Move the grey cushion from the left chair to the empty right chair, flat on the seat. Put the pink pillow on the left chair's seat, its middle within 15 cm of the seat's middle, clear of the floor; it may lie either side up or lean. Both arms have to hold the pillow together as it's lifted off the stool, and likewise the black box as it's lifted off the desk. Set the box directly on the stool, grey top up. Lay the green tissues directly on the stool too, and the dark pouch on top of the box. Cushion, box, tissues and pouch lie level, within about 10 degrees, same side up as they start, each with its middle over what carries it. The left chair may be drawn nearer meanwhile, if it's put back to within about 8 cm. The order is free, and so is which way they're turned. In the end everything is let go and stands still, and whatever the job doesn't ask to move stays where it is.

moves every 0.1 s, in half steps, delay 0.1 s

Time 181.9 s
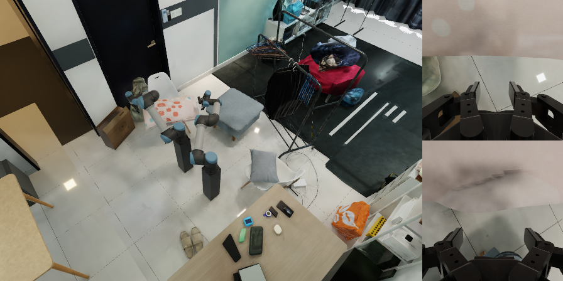C553 R457999794467593515478478595082 L266999770515599504530499404040

R503494502
R503496502
hold
hold
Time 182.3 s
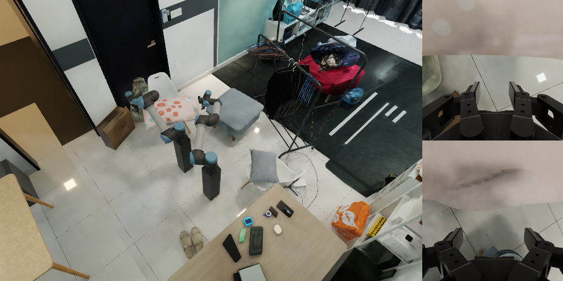C553 R457999794467593515478477595082 L266999770515599504530499404040

R499504497
R499504497
hold
hold
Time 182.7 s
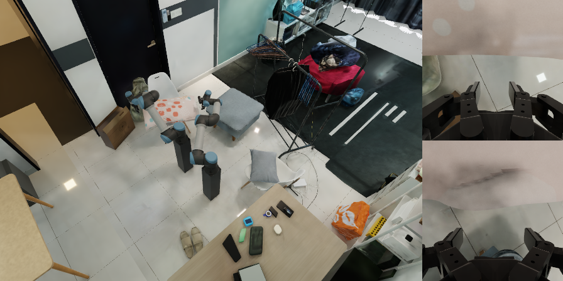C553 R458999794467593515478477595082 L266999770515599504530499404040

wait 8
R507496500
R528488497499502502500
R561474489497506505500
R597458478494512510500
R624444465491516514500
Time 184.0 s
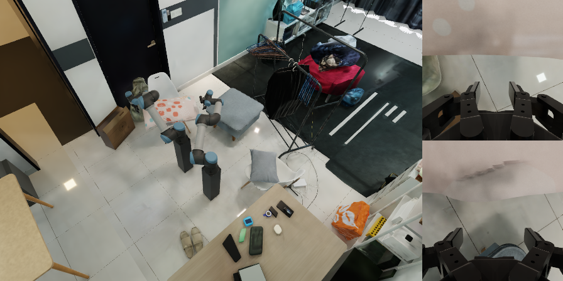C553 R464999793466593515481478596082 L266999770515599504530499404040

R648432449492518516500
R662424432491520518500
R673414413492524521500
R676408394492528523500
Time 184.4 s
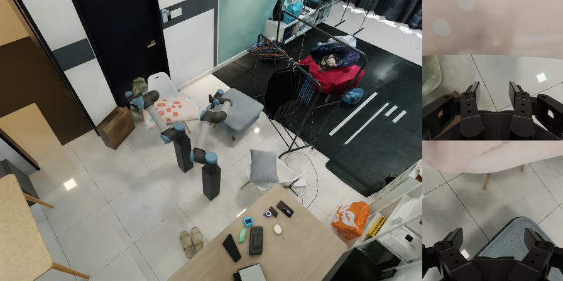C553 R491999783459590514494482598082 L266999770515599504530499404040

R675404374494530525500
R663404355493532526500
R648404341495534527500
R631408327496534528500
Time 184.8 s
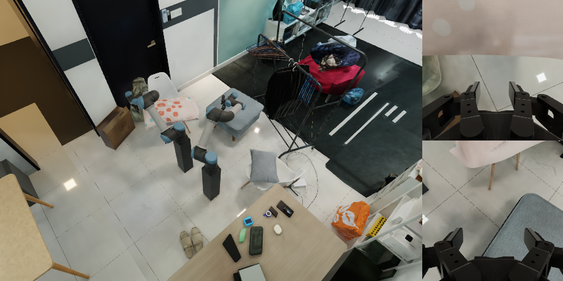C553 R521999760448583519516488598082 L266999770515599504530499404040

R610414323499534528500
R586422323502536527500
R565430326503536525500
R544440334504536527500
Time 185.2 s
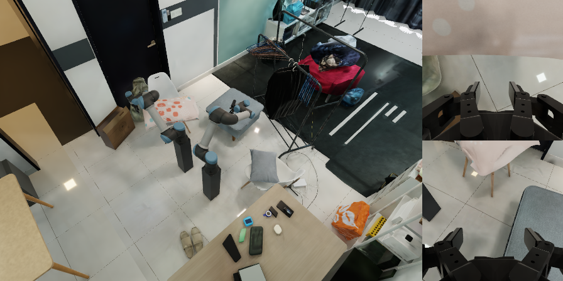C553 R540999728440574531539493592082 L266999770515599504530499404040

R528448347504532524500
R513458364505532522500
R503466383505528518500
R497474401506524516500
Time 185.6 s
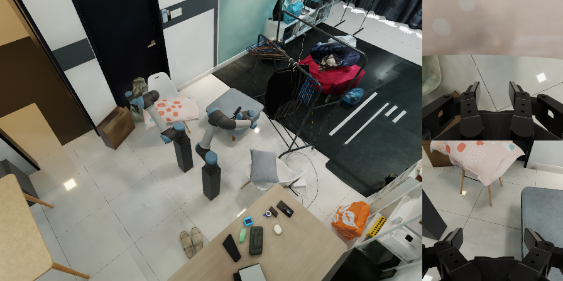C553 R545993701438564545557498582082 L266999770515599504530499404040

R493482422506520513500
R492488445504514509500
R494494468501510506500
R499496487
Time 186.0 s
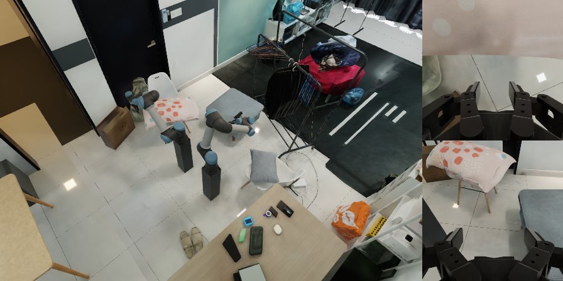C553 R544990687439558554567500574082 L266999770515599504530499404040

hold
hold
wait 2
L513490499499506502500
L549464493494520506500
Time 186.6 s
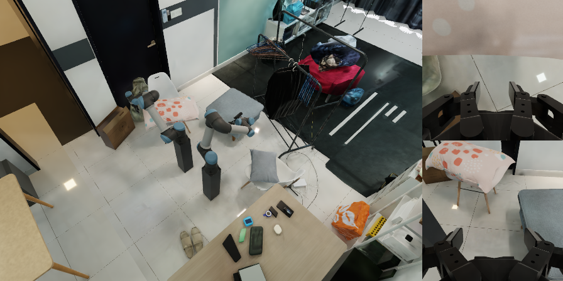C553 R543989686440558555568500574082 L266999770515599504529499404040

L601428483486540508500
L645398466479556510500
L671384443475568513500
L676384420473574513500
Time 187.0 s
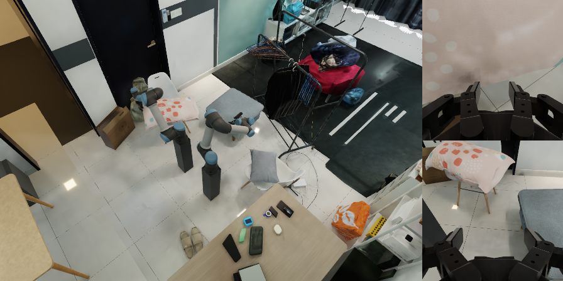C553 R544989686440557555568500574082 L284999765510599492505491401040

L665396404473576513500
L640414399474568512500
L607438409480556509500
L566462437485536505500
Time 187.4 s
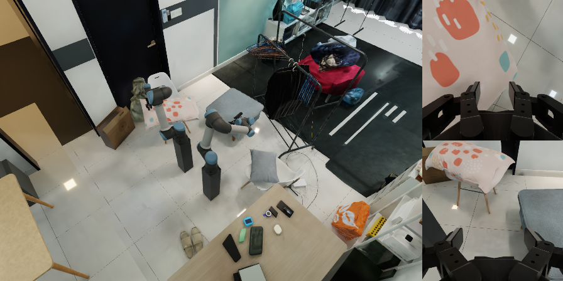C553 R544989686440557555568500574082 L313999748494596474463474411040

L530486472493518503500
L508498495
hold
hold
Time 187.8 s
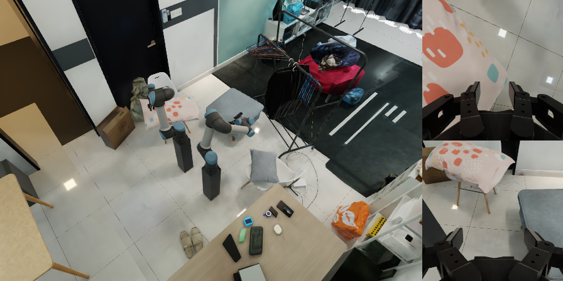C553 R544989686440557555568500574082 L318999742489595471454469417040

hold
L508502505
L528504515497504501500
L557510529496510502500
L591514543495514504500
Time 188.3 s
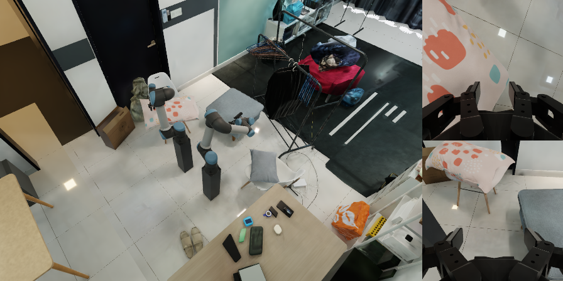C553 R544989686440557555568500574082 L323999745487595471452468418040

L619518552496518507500
L644520553495522508500
L661522548494528510500
L678522540494530513500
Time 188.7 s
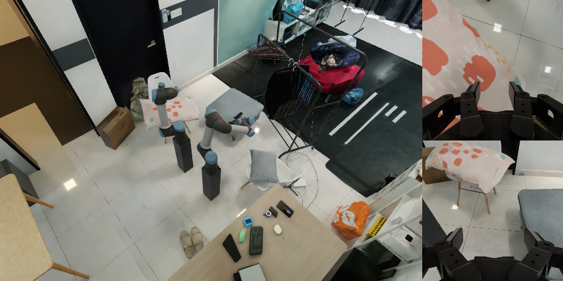C553 R544989686440557555568500574082 L343999753480593470445464425040

L689524527496532514500
L693524513498532515500
L691524498499534516500
L684522482503536518500
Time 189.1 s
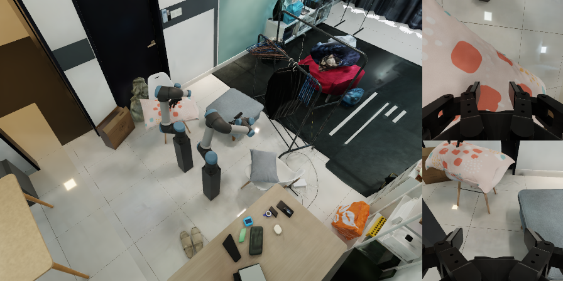C553 R544989686440557555568500574082 L377999758466590473434457438040

L675522467504536517500
L660520457506534516500
L645518450506532516500
L626516447508532514500
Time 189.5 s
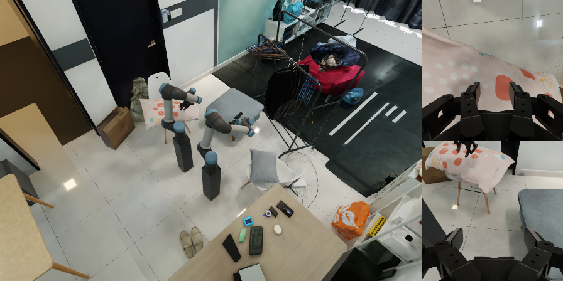C553 R544989686440557555568500574082 L408999752452586484427451452040

L607514447509528513500
L586512450508524510500
L567510457507520507500
L549506467506516506500
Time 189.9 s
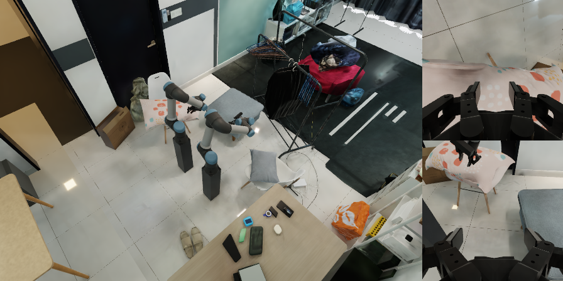C553 R544989686440557555568500574082 L427999743444583497424447463040

L529504480505510503500
L513502491
hold
hold
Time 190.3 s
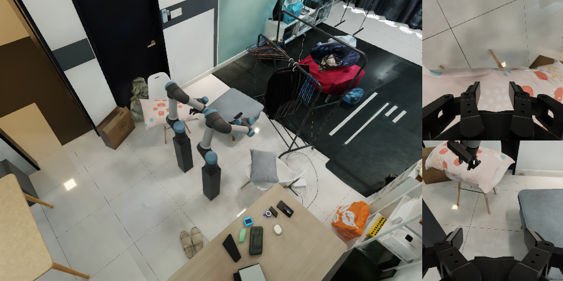C553 R544989686440557555568500574082 L432999739442582503423447466040

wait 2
L499506497499502502500
L495528492498506511500
L489556484495512523500
L480584475495520535500
L470598469494528543500
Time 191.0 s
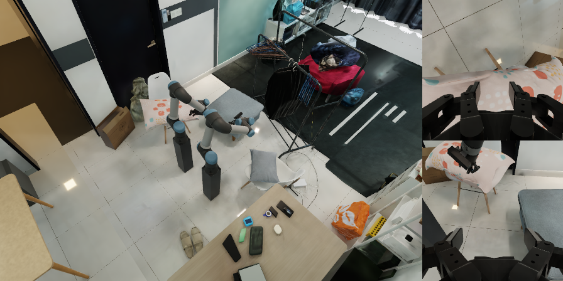C553 R544989686440557555568500574082 L431999738436577505426440470040

L456606465496534552500
L442604465497540557500
L428594468499544561500
L419576475499548561500
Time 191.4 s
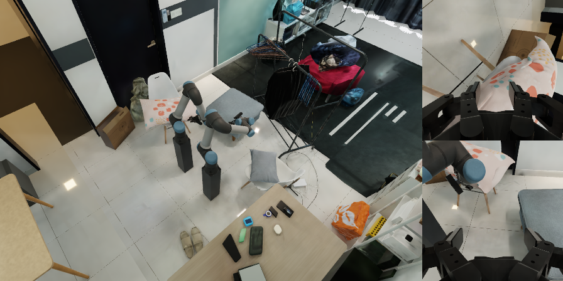C553 R544989686440557555568500574082 L422999732417553519444418487040

L415556484502550560500
L418534495502550556500
L425516507503548552500
L436502511502544546500
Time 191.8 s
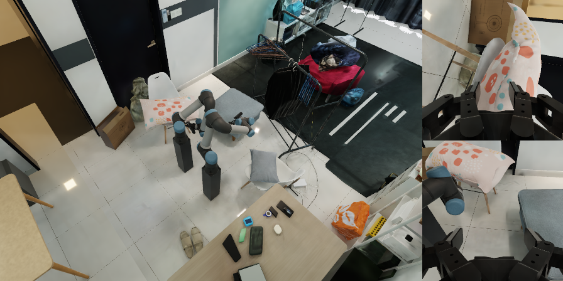C553 R544989686440557555568500574082 L408999729414521546476403498040

L448494514501538539500
L463492514502530530500
L478492512501518517500
L490496505500508507500
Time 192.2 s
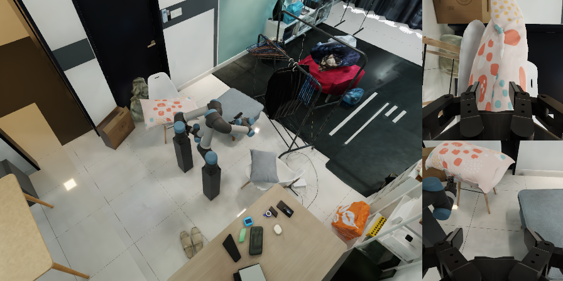C553 R544989686440557555568500574082 L399999732424502565498400500040

hold
hold
hold
hold
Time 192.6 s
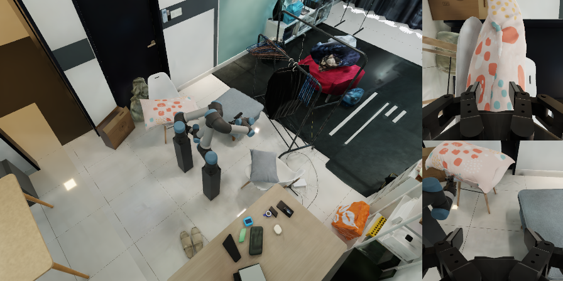C553 R544989686440557555568500574082 L399999732425500567499400500040

L495500511
L495498523
L494498532
L496498526
L496498526
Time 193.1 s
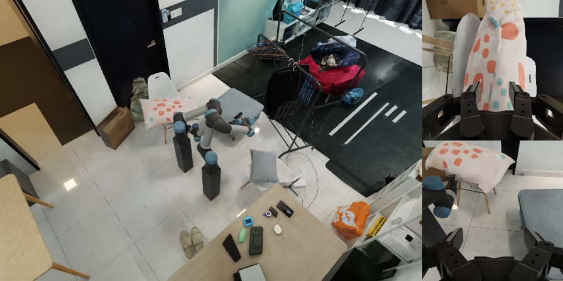C553 R544989686440557555568500574082 L398999736426500567500400500040

L496498528
L496498533
L498500522
L497500519
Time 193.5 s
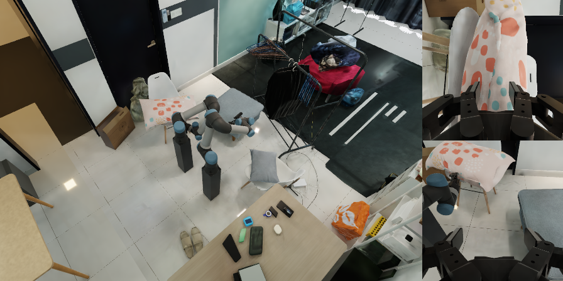C553 R544989686440557555568500574082 L396999741426500567500400500040

L496500521
L495500530
L495500530
L495498530
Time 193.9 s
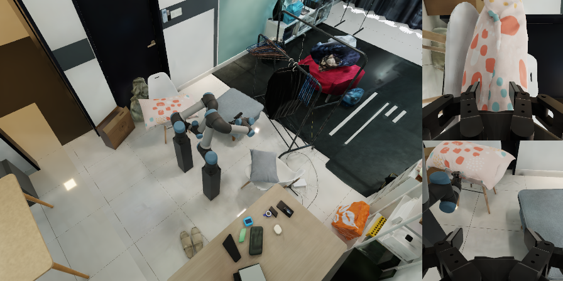C553 R544989686440557555568500574082 L395999745426500567500400500040

L495498527
L496498528
L496498528
L495498530
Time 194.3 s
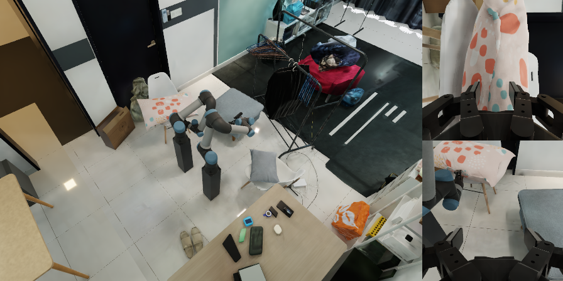C553 R544989686440557555568500574082 L394999749426500567500400500040

L493498529
L496500521
L497498519
L498498518
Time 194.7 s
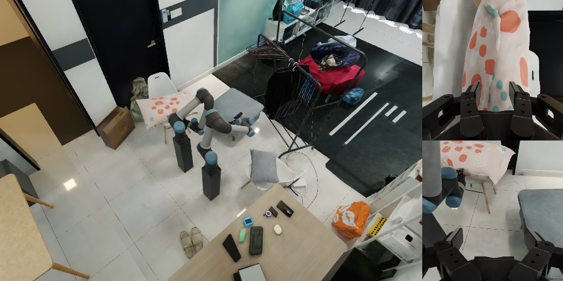C553 R544989686440557555568500574082 L393999754426500567500400500040

L497498519
L501500506
L505502496
L506502490
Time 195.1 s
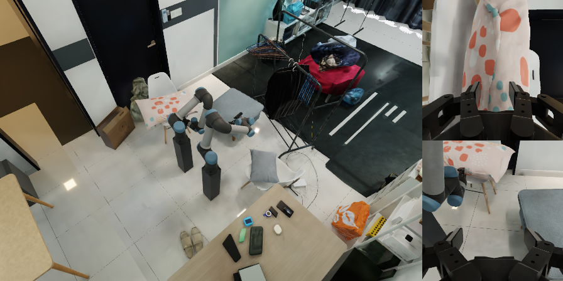C553 R544989686440557555568500574082 L393999756426500567500400500040

L506502490500500500507
L505500489500500500507
L505502489500500500506
L502502489
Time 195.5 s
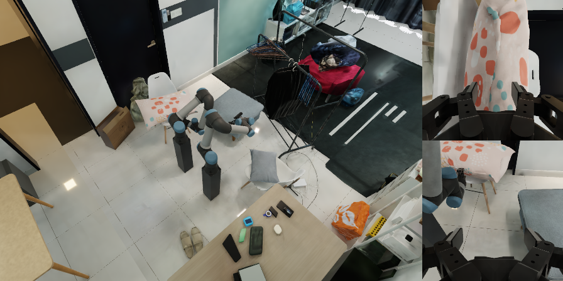C553 R544989686440557555568500574082 L394999754426500567500400500047

L504502490
L503500492
L503500492
L503502492
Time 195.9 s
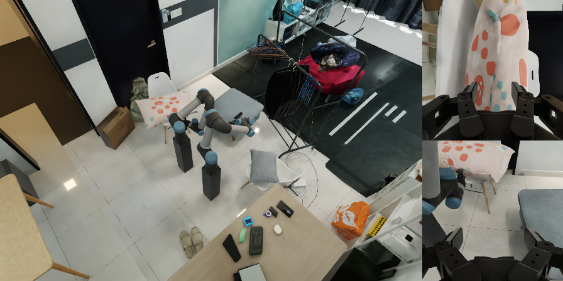C553 R544989686440557555568500574082 L395999752426500567500400500047

L503502492
L502502494
L500500496
L500500496
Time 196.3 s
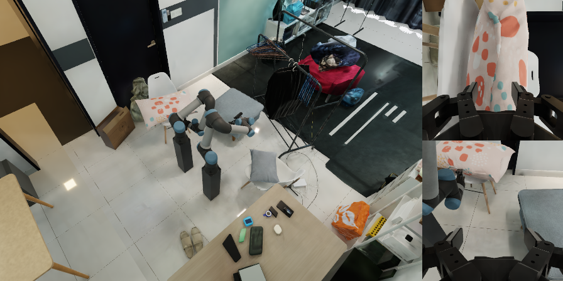C553 R544989686440557555568500574082 L395999751426500567500400500047

L502500494
L502500494
L502502494
L502502494
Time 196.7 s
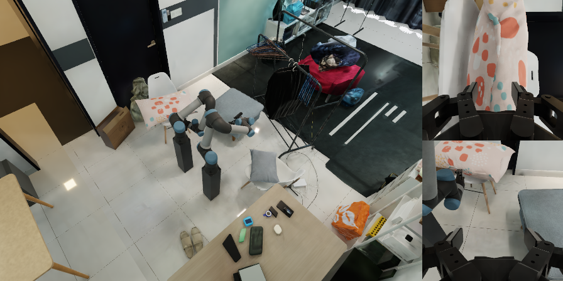C553 R544989686440557555568500574082 L395999750426500567500400500047

L502502494
L502500494
L502500497
hold
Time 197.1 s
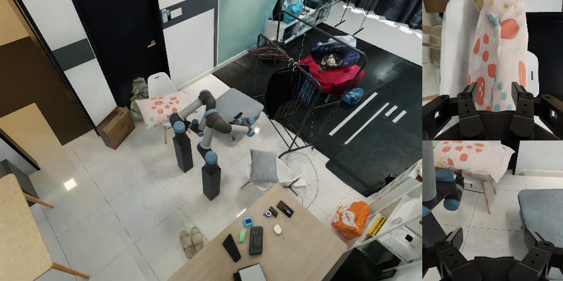C553 R544989686440557555568500574082 L396999749426500567500400500047

hold
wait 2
L492514502
L471546508500502500500
L443584511500506500500
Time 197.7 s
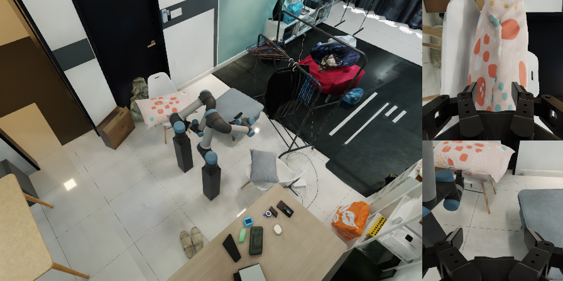C553 R544989686440557555568500574082 L395999749426500567500400500047

L422606507500508500500
L417600500500506500500
L437572495
L467534496
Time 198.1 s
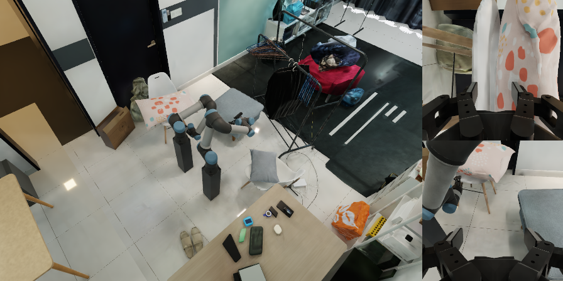C553 R544989686440557555568500574082 L382999750428500570500400500047

L491510499
hold
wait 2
L495500504500502500500
L483502515500506500500
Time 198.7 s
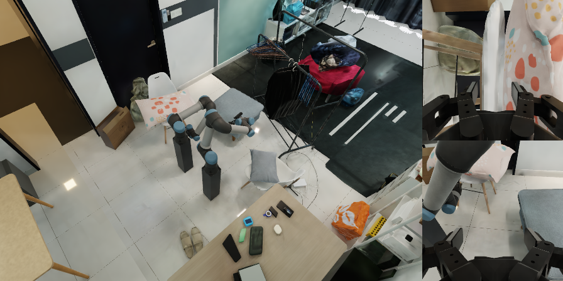C553 R544989686440557555568500574082 L380999750429500570500400500047

L465502525500510500500
L446502532500514500500
L439500530500516500500
L436502526500516500500
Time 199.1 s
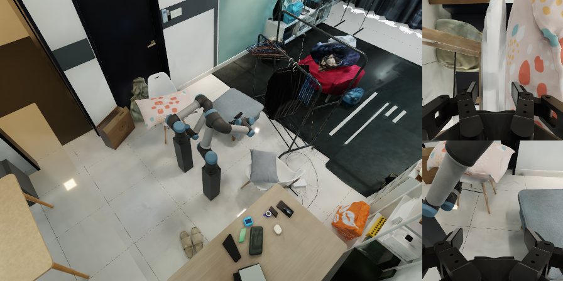C553 R544989686440557555568500574082 L374999754433500575500400500047

L443502518500514500500
L452502512500510500500
L468500506500508500500
L483500501
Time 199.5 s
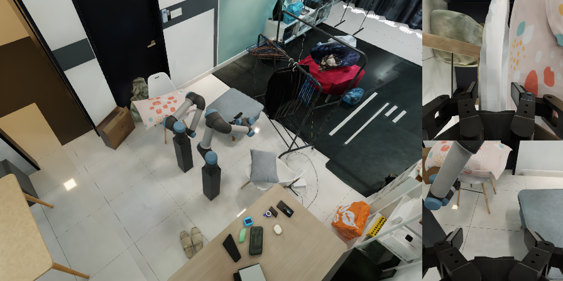C553 R544989686440557555568500574082 L363999758440500580500400500047

L496500500
hold
hold
hold
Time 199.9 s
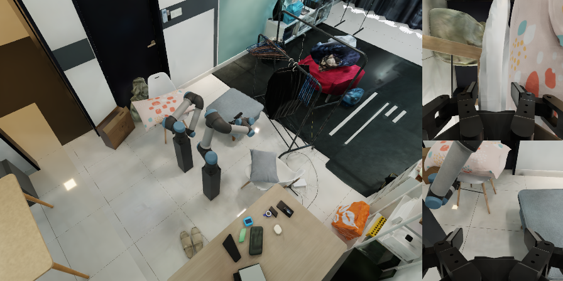C553 R544989686440557555568500574082 L363999758441500581500400500047

hold
L498500499500498500460
L498500499500498500460
L500500500500500500460
L502498501500502500470
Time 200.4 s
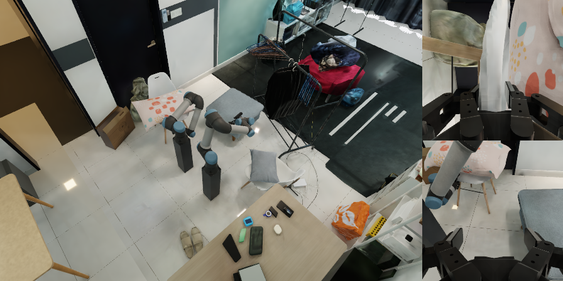C553 R544989686440557555568500574082 L363999758440500580500400500024

L502498501500500500480
L502500501500500500480
L502500501500500500480
hold
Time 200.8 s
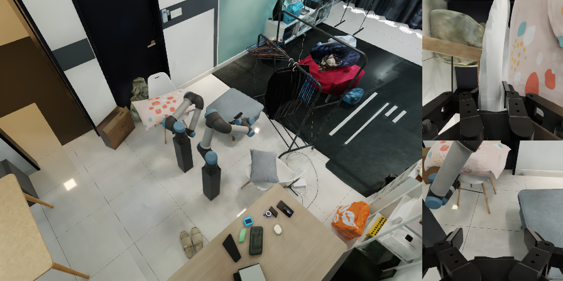C553 R544989686440557555568500574082 L363999758441500580500400500020

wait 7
L500498500
L500496500
L500492500
L500490500
L498490499
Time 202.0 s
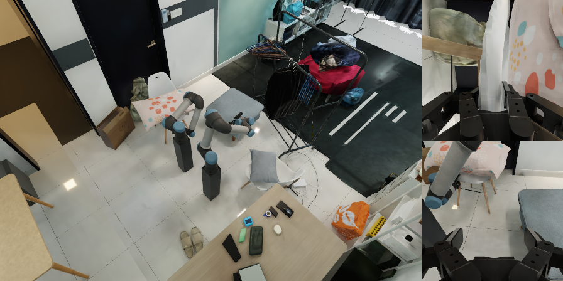C553 R544989686440557555568500574082 L363999758441500581500400500020

L498490499
L497492501
L499492502
L498496506
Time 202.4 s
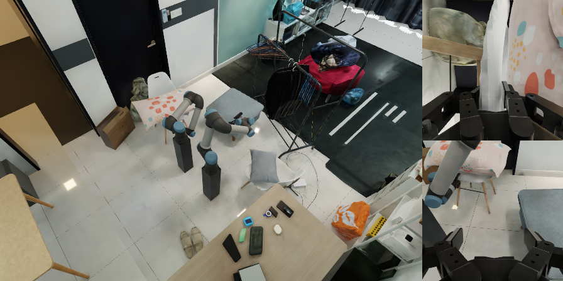C553 R544989686440557555568500574082 L363999758441500581500400500019

L499498509
L499498513
L501498517
L503500521
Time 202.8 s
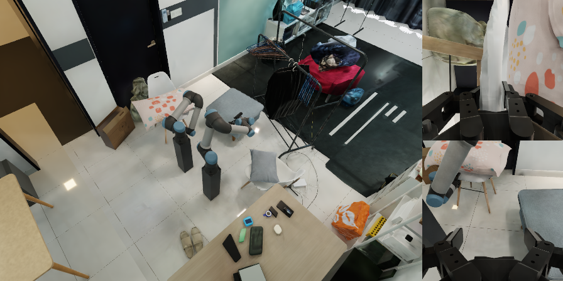C553 R544989686440557555568500574082 L363999760441500581500400501019

L504500524
L504500527
L504500527
L504500527
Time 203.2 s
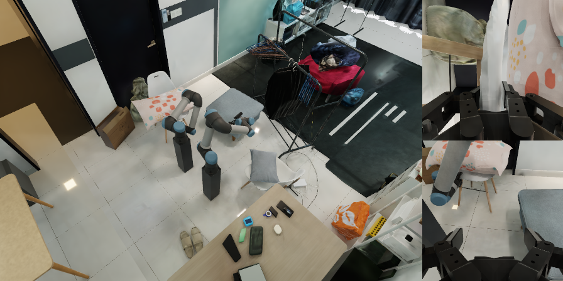C553 R544989686440557555568500574082 L364999764441500581500400501019

L504500527
L504500527
L504500527
L503500525
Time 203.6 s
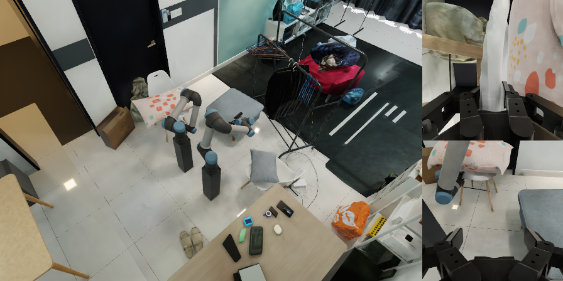C553 R544989686440557555568500574082 L365999768441500581500400501019

L503498525
L503500525
L504500527
L504500527
